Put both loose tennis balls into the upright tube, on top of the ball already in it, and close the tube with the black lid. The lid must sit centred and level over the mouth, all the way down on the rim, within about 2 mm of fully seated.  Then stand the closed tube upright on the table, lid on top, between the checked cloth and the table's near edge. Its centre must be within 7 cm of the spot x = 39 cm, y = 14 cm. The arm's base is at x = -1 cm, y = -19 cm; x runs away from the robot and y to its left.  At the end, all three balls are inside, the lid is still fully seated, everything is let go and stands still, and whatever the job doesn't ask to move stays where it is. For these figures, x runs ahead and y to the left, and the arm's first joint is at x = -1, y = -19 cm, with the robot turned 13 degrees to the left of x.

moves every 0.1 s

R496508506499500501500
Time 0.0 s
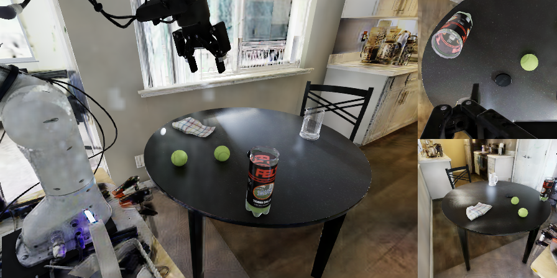C528 R497527384525595516424509564087e372472322

R492515511498500502500
R486525519497500504500
R482533526497500505500
R481534529498500505500
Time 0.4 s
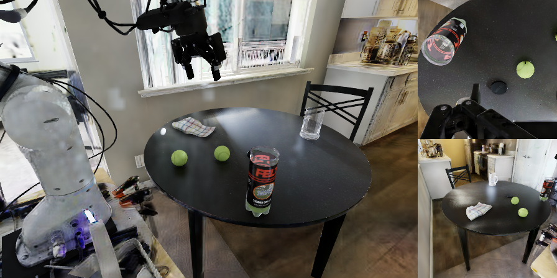C528 R494533387521597512423509563087e373470323

R481535531498500505500
R481536532498500505500
R482534530499500504500
R482535531499500504500
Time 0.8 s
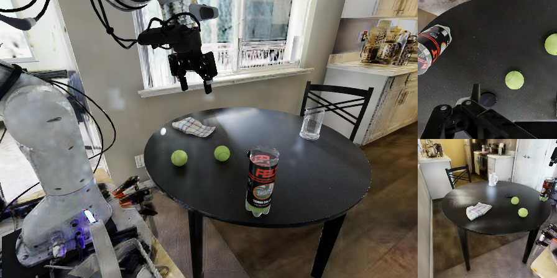C528 R488543395515598509422507562087e376468326

R482536531499500505500
R482534530499501505500
R482536530498501505500
R482537530498501505500
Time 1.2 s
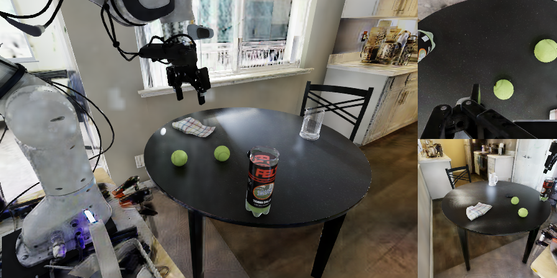C528 R483553402510599505422504562087e381465329

R483536529498501505500
R483538529498500505500
R483539529498500505500
R484538527498501505500
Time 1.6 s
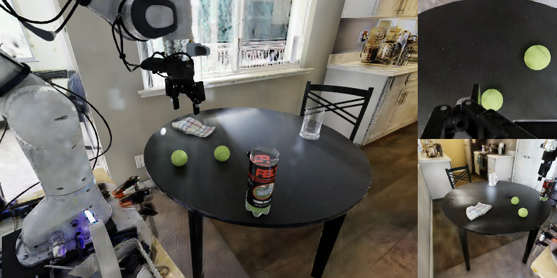C528 R478564409504600502421502561087e388462334

R483539527499501504500
R484540527499501503500
R484539526500501503500
R484540526
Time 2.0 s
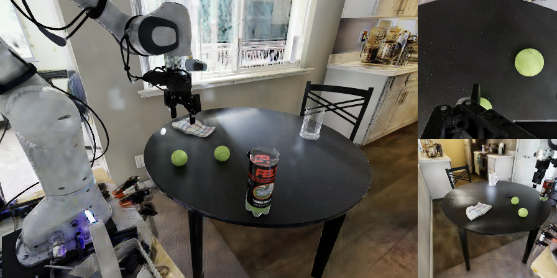C528 R473575416501600499421501561087e395459341

R484542525
R484540524
R484542523
R484540522501501500500
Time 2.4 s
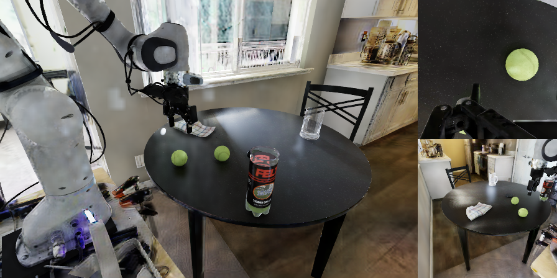C528 R470587422500600499421500561087e401458349

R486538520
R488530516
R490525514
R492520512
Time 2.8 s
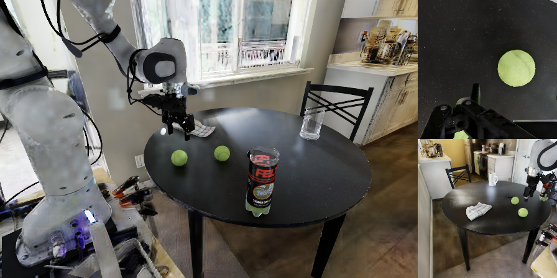C528 R467596426500600498420501560087e407457356

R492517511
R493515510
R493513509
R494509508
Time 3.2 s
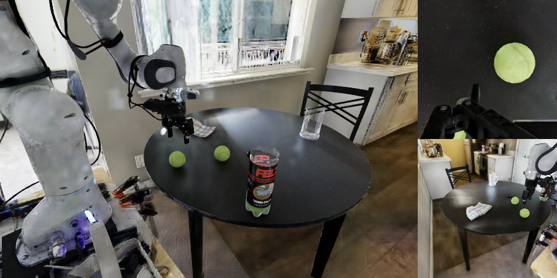C528 R466600427500600498420501560087e410458360

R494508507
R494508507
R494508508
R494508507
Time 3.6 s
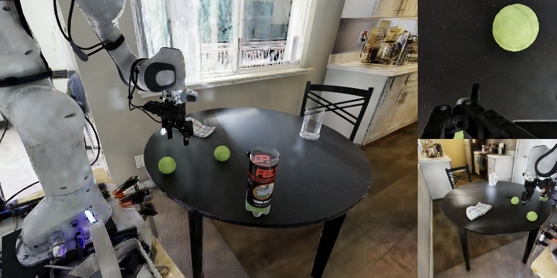C528 R465602428500600499420501561087e411458362

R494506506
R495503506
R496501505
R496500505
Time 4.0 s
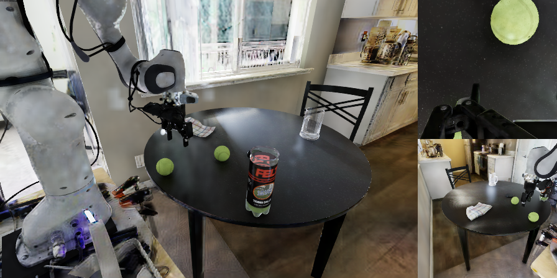C528 R465603429499600498420501561087e412458363

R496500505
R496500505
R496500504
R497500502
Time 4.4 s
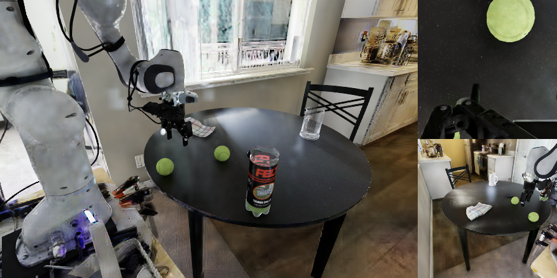C528 R464603430500600500421500561087e412458363

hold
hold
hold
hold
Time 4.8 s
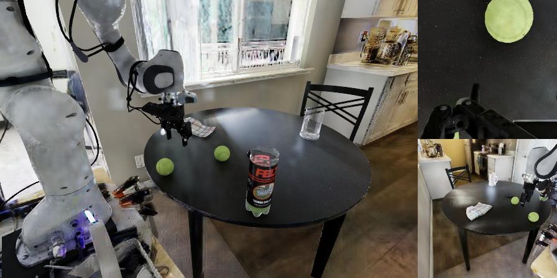C528 R464604430500600500421500562087e412458363

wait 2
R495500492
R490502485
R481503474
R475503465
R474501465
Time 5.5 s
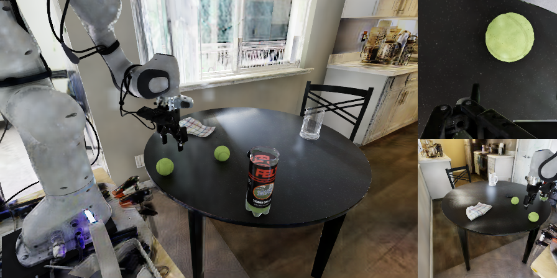C528 R459607423499600499421500562087e410458361

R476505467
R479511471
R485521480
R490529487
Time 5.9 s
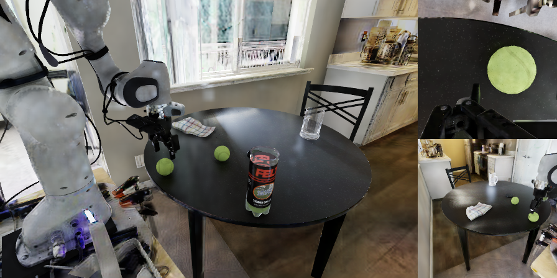C528 R453611415500600500422500562087e408457358

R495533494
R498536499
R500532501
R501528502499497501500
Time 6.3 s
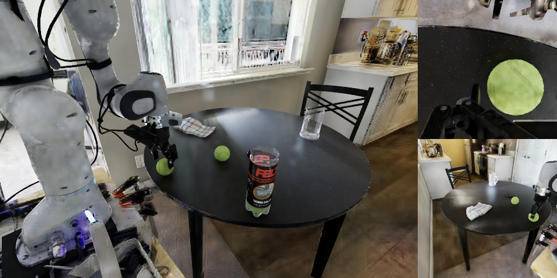C528 R452619414501600501422500563087e414459365

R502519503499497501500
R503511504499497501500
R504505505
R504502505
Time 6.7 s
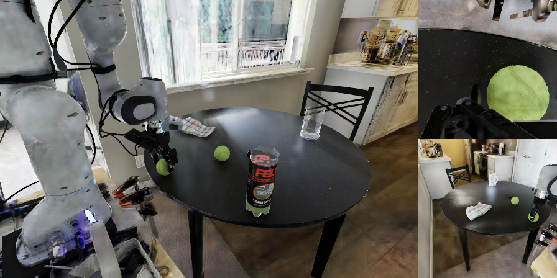C528 R451622413500600500422500563087e417460370

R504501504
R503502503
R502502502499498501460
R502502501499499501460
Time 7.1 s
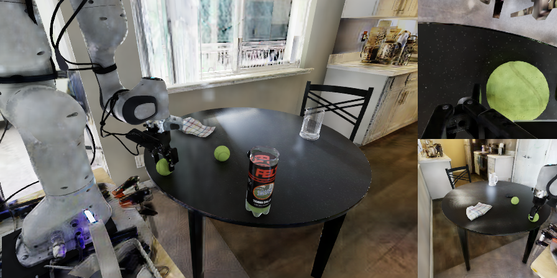C528 R452622415500600501421500561079e418460371

R501501500499499501460
R500501499499500500460
R500500499500500500460
R499500498499500500460
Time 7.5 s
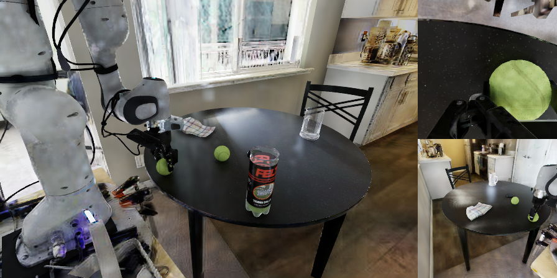C528 R452623415500600501421500561066e418460371

R499500498499500500460
R499500498
R499500498
R499500498
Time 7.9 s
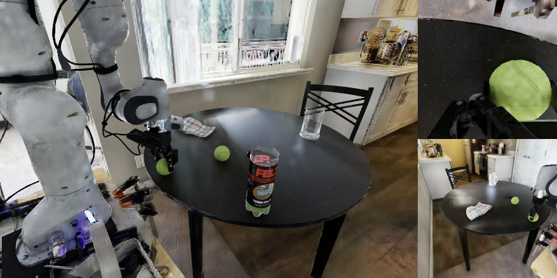C528 R453623415500600500420500560066e418460371

R499500498
R500489498
R501479497
R509463493501502500490
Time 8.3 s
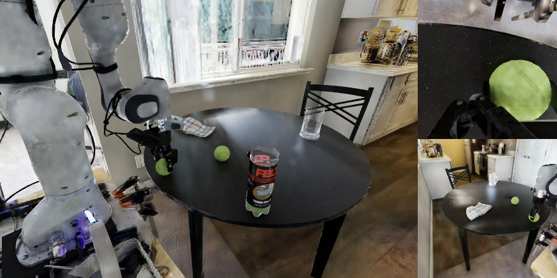C528 R452622414499600498421500561066e417460369

R519448492502504499490
R535439484503507498490
R547435477503509498490
R555437470503511497490
